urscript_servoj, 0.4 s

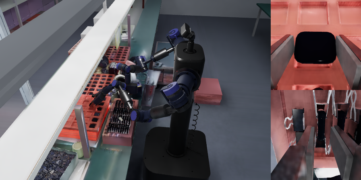R joints 149 -84 -132 -79 46 118 -28, 402 -80 36, 0 0 -100, 100 2 0, 16. L joints 39 103 -46 -54 10 76 -62, 691 37 53, 68 -1 -73, -1 -100 0, 43. Camera 108 1551 1277, 12 -82 -56, -99 -14 0
servoj([2.5994, -1.4627, -2.3059, -1.3840, 0.8005, 2.0535, -0.4913]) # right
rq_move(209) # right
servoj([0.6789, 1.8035, -0.7965, -0.9362, 0.1673, 1.3234, -1.0748]) # left
rq_move(132) # left

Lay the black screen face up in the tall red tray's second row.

servoj([2.5706, -1.4672, -2.2945, -1.3885, 0.7596, 2.0418, -0.5037]) # right
rq_move(212) # right
servoj([0.6730, 1.7649, -0.7322, -0.9333, 0.1144, 1.3010, -1.1149]) # left
rq_move(149) # left
